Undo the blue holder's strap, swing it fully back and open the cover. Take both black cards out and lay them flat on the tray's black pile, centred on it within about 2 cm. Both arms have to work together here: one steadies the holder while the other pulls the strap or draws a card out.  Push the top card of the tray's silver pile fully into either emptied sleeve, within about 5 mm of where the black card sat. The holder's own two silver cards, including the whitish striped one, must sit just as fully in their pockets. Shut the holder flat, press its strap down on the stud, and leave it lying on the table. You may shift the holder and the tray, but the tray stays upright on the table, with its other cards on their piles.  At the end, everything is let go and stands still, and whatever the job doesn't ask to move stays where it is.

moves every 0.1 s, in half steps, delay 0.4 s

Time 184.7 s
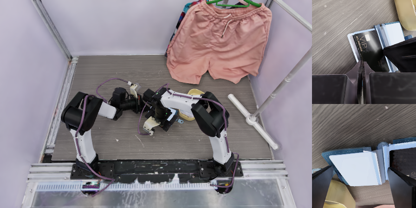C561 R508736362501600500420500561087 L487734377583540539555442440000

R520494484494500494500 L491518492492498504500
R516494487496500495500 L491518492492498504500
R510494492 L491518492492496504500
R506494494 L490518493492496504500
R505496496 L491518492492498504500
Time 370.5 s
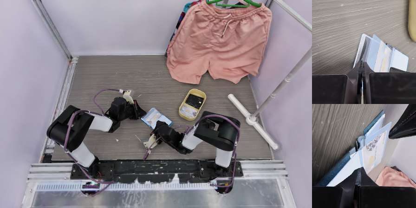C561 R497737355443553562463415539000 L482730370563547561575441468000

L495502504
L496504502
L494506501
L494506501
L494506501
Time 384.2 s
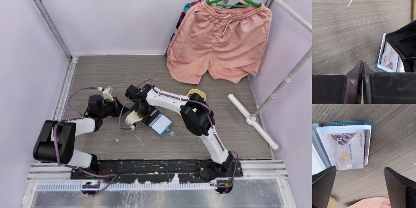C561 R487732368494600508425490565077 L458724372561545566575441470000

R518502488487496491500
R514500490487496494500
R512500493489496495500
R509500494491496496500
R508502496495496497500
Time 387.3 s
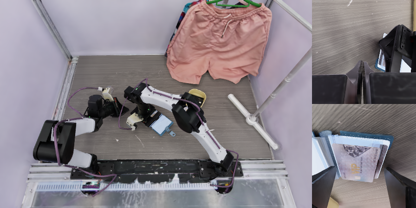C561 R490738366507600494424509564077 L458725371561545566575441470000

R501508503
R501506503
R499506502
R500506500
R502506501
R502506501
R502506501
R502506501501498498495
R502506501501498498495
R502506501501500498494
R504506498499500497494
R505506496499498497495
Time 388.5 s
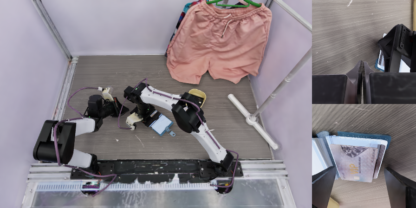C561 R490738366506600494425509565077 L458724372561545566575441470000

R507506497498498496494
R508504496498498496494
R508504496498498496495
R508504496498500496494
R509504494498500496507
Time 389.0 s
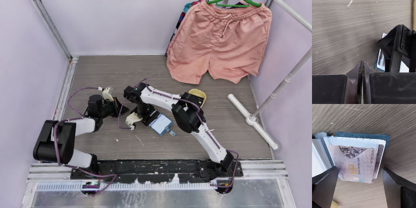C561 R489738367505600495425507565069 L458724372561545566575441470000

R509504494
R510504492496498495507
R510504492
R509504494
R509504494
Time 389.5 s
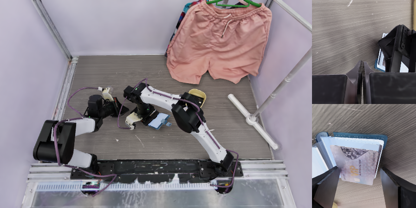C561 R488738367505600496425506565065 L458724372561545566575441470000

R509504494
R509504494
R509504494498500496507
R509504494
R509504494
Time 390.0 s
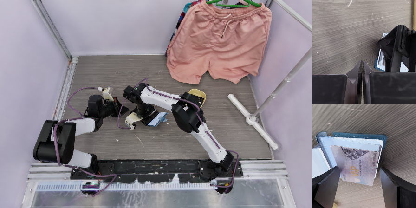C561 R488738367504600496425506565063 L458724372561545566575441470000

R510504492
R510504492496498495507
R510504492496500495500
R510504492
R510504492
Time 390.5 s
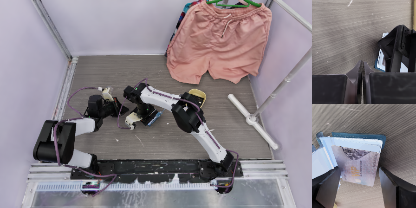C561 R488738367504600496425506565062 L458724372561545566575441470000

R510504492
R510504492
R510504492
R510504492
R510504492
R510504492
R510504492
R510504492
R510504492
R510504492
R510504492
R510504492
R510504492
R510504492
R510504492
R510504492
R510504492
R510504492
R510504492
R510504492
R509498494503498502500
R506494494509500511500
R505486496519500522500
R502480497528500530500
R502478497532500535500
R502476497535500538500
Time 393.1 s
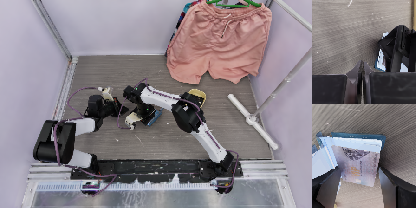C561 R488738367503600497424505565061 L458724372561545566575441470000

R502476497535500538500
R502476497537500539500
R502478497537500539500
R503478495538502540500
R503478495538502540500
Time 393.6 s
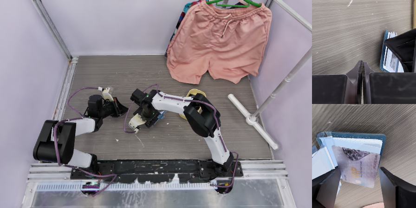C561 R489735367480597516427474563061 L458724372561545566575441470000

R505480496537502542500
R505480496537502542500
R506482494536502540500
R506484494532502535500 L522508493
R505486496528502533500 L542516487
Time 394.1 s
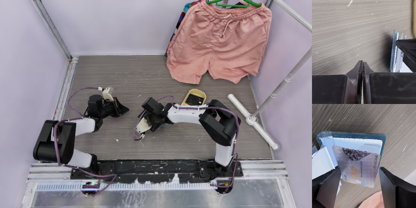C561 R490732365459584534436446555061 L458724372561545566575441470000

R502490497522502524500 L567524479
R501490498516502520500 L583528473
R500494500511502512500 L558516488
R499496502506500509500 L545504497503492495500
L539496502506490494500
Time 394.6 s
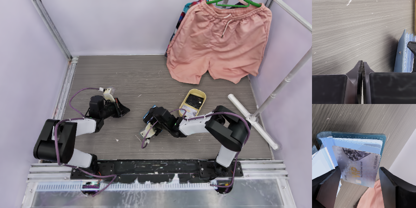C561 R492730364441563550452422540061 L463727370561546565576442469000

L544494495505492496500
L549494487502496497500
L532494492501494496500
L524492497501492496500
L521492497501492496500
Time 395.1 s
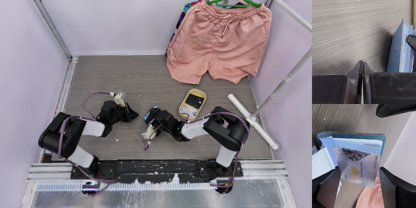C561 R492729364438558553456418537061 L472731366561546564576443468000

L526494493499494497500
L524494492498496496500
L522494496498496496500
L521494497498496496500
L523492498
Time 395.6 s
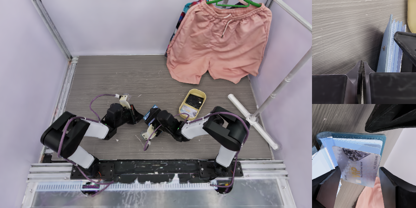C561 R492730364438557553456418536061 L479730364561545565576443468000

L523492498
L518490502501496496500
L513490506501496496500
L510488507501496496500
L510486507503496495500
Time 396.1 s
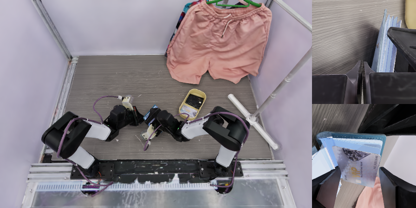C561 R492730364438557553456418536061 L482731362561546564576443468000

L510486507503498495500
L510486507
L510488507
L508490506
L507492504
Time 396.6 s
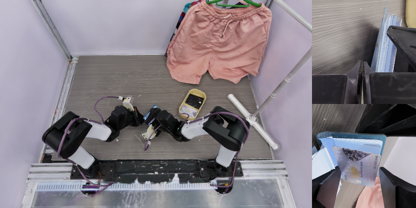C561 R492730364438557553456418536061 L482731361560546565576443469000

L506494506
L504494505
L504492505
L505492503
L505492503
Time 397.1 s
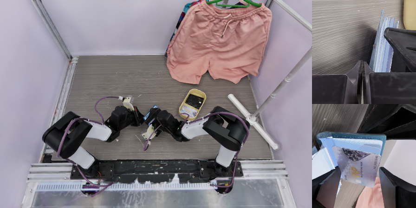C561 R492730364438557553456418536061 L483730362561545565576442470000

L503492502
L503492502
L503494502
L503494502
L503494502
L503494502
L503494502
R501498496 L503494502
R501498496 L503494502
R501498496 L503494499
R501498496 L503494499
R501498496 L503494499
R501498496497500501514 L503496499
R501498496497500501510 L503494499
R501500496497502501508 L503496499
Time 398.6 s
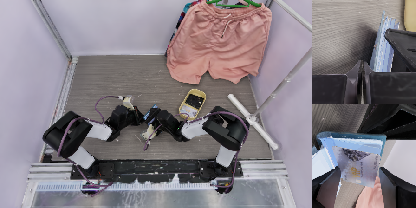C561 R492730364438557553456418536061 L483731362560546566576443470000

R504506493 L503496499
R504506493
R503504492 L499502497
R503504492 L498502496
R503504492 L499502494
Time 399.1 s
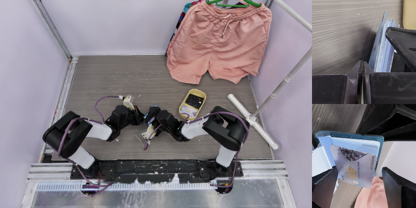C561 R492729365437556554457417535070 L483730363560545566576442470000

R503504492 L498504496
R503504492 L498504496
R503502492 L498504496
R503502492 L498504496
R503502492 L498504496
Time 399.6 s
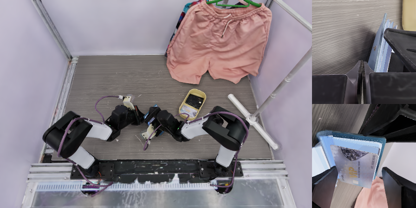C561 R492729365437556554457417535070 L483729363560544566576442470000

R503502492 L498504496
R502502494 L498504496
R502500494 L498504496
R502500494 L497506498
R502500494 L497506498
R501492496 L495510497
R501492496 L492512497495496504500
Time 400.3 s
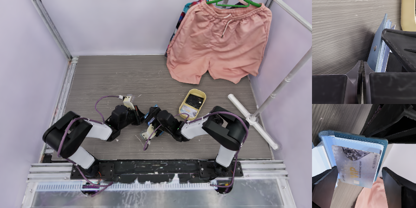C561 R492729365438556554456417536070 L484729363561544566575442469000

R501492496 L492514497495496504500
R501492496 L492512497495496504500
R501492496 L492512497495496504500
R512478486 L492512497497498505500
R523464477 L492512497497498505500
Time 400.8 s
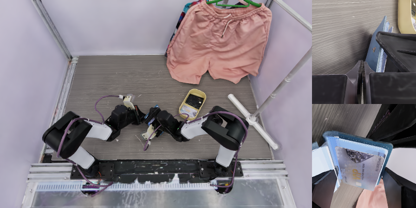C561 R492730364438558554455418536070 L484728363562542566574441468000

R534450470502498501505 L494510498
R537440469 L494508498
R525440476502504508500 L496506499
R513442484499510516500
R505452489491518525495
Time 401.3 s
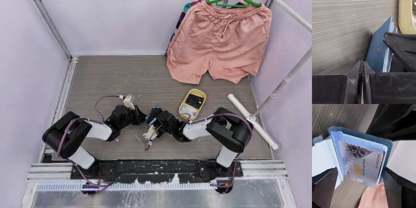C561 R495729362439560552456420540071 L484729362562543566575441469000

R507462493485526531495
R509464494481530536493
R506462494479532539500
R503460495480534542493
R503458495480534542495
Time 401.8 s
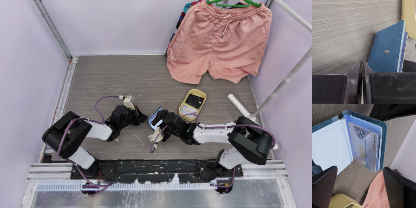C561 R503725355441563550459423549073 L484730362561545566576442470000

R503460495477536542493 L510488492
R503462495477536542500 L520478484
R503462495477536542494 L528472476
R503464495478536541500 L531472475
R505464496478536541493 L533480476
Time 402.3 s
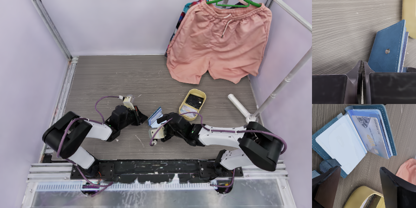C561 R507724351441564550483430570063 L483730362561545566576442470000

R504464498477536542495 L534486477496494499500
R506466499477536542493 L537490477497494498500
R506466499477536542500 L539488481499494497500
R506466499477534542494 L537490484501492496500
R503466499477534542500 L536492486501492496500
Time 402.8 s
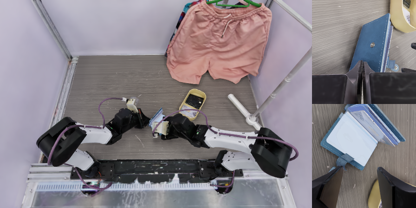C561 R511723346441564550511446583054 L489726356562544564575443467000

R503466499477534542493 L528498490501490496500
R503466499476534539495 L523506491501492496500
R503468499476534539493 L514510500501492496500
R502470501479534539500 L509514504501492496500
R498474503481530536495 L504508508501492496500
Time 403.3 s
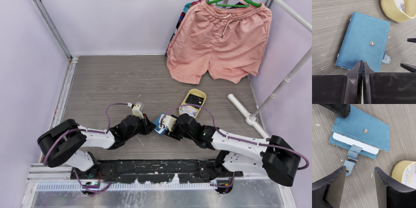C561 R516723342441564550539468587046 L495727348563546563575443466000

R496476507486526532500 L503506507502494497500
R492484512495516526500 L503502507502496497500
R491490513504510519500 L503500507
R490494515512504515500 L501502506
R483482522516500516500 L502504504
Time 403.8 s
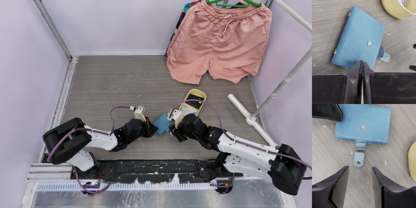C561 R520723338442565549562496579037 L497729346561546565576444468000

R476472529519500518500 L502504504
R471466533522498517500 L501502503
R472468534524498518500
R473472533522498517500
R473472533522498514500
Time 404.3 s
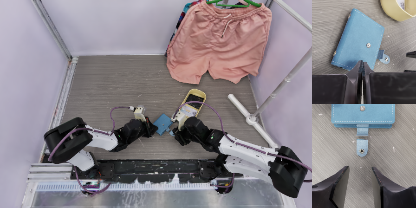C561 R523729335444568547566502576037 L497729347561545566576443468000

R472464534522500514500
R471460536522500514500
R474460536522500514500
R473460533522498514500
R473462533520498513500
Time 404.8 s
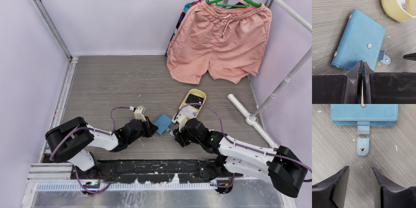C561 R523731335443567547565503576037 L498729347561545566576443469000

R477464531520498513500
R480468527518498509500
R485474523514498507500
R489480517511500505500
R494486513507500504500
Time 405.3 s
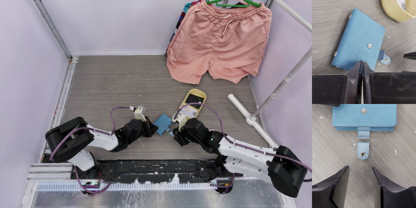C561 R522730336441565548565503576037 L498729347561545566576443469000

R497490508
R499494504
hold
hold
hold
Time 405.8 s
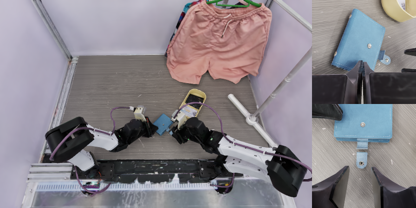C561 R520727339438559552564501576037 L498729347561545566576443469000

R496510502500502500500 L501506498
R493524503 L499512497
R493524503 L499512497
R496532502498504499500 L498518496
R497530501 L501522496
R497526501 L501520496
R499528497 L501520496
R499524497 L501518496500502500500
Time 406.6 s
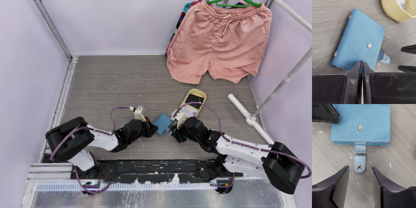C561 R519728340439559553565500576037 L497729347561544566576443469000

R501524496 L501518496
R502526494 L501518496
R502526494 L499518494
R502524494 L497518493
R502520494 L497518493
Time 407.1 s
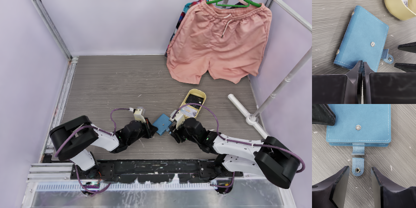C561 R519732341439558554566499575037 L497731347561544566575442469000

R502512494 L497518493
R502510494 L497518493
R503512492 L497518493
R506512492 L496518492497502505500
R506512492 L496518492497502505500
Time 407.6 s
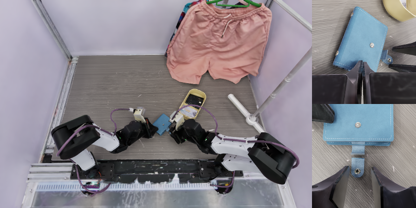C561 R518735341439558554566499575037 L498731347562542566575441468000

R504508493 L494516491496502507500
R501504496 L496516492496502507500
R501502496 L494516491496502507500
R501502498 L494516491496502507500
L494516494496502507500
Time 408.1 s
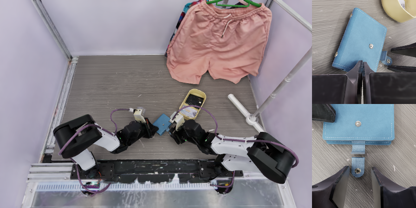C561 R519735341439558554566500575037 L498731347562541567574441468000

L494516494496502507500
L494516494496500507500
L494512494497500505500
L495512497
L495512497
L495512497
L495512497
L495512497
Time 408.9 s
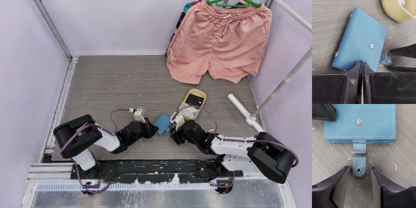C561 R518736340439559554566500575037 L498731347562541567574441468000

L496512495
L495512497
L495512497
L495510497
R501502498500500500493 L495512497
R501502498500500500493 L495512497
R501502498500500500486 L495512497
R499500502500502500486 L495512497
R499498502500502500486 L495512497
R501498503500502500488 L495512497
R501498503500502500489 L495510497
R501500503500502500493 L495510497
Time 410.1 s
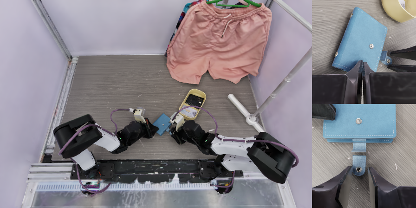C561 R519736340439559553566500575024 L498731347562541567574441468000

R499500502500502500493 L495510497
R501498503500502500493 L495510497
L495510497
L495510497
L495510497
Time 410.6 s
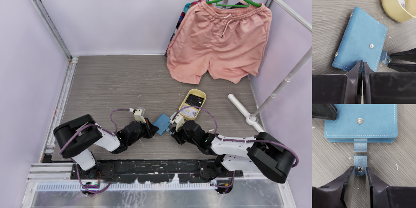C561 R518736340439559553566500575020 L498731347562541567574441468000

L495510497
L495510497
L495510497
L495510497
L495510497
L495510497
L495510497
L495510497
L495510497
R499492502493500493490 L495516497
R497486501487500484490 L495522497
R496478502477500473490 L495522497
R492470504472498467490 L495520497
R487466508468498465490 L493518496497500505500
R482462509467496466490 L489522495497500508500
R477460513468496469490 L489522495497500508500
R473458516468496469490 L489522495496500509500
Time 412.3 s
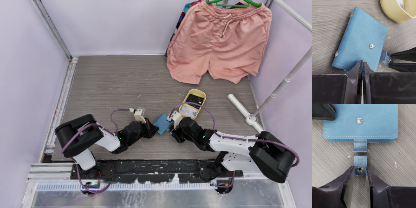C561 R519735340447569549568500574020 L499731347563540567573440467000

R467458521470496473490 L487522494496500509500
R463458523473496480490 L487522494496500509500
R463460523481496489490 L487524494496500509500
R462462525487496498490 L487524494496500509500
R458464527491498503490 L487524494496502509500
